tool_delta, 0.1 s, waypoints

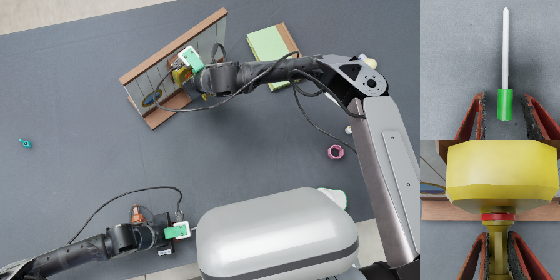R -36 834 394, -31 85 42, 78 -2 63, 14. L -93 1016 1, 50 86 10, 18 1 -98, 29. Camera 1029, 0 96 27, 100 0 0

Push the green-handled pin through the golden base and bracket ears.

R500500500500500499486 L500500500500500500471
